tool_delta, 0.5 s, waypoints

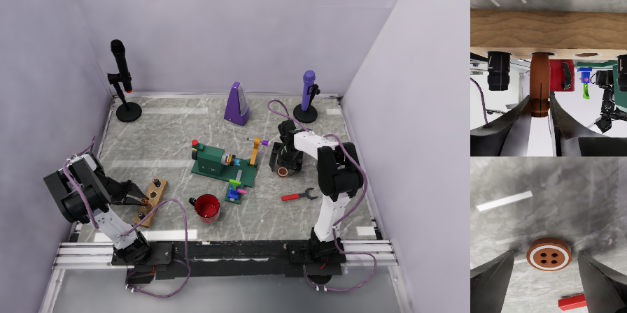R 232 963 505, 3 99 15, 97 1 -26, 75. L -304 897 330, 63 76 -16, 23 2 97, 22. Camera 978, 3 86 51, 100 -3 0

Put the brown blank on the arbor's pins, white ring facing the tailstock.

R500502501500500500501 L500502498499501500478
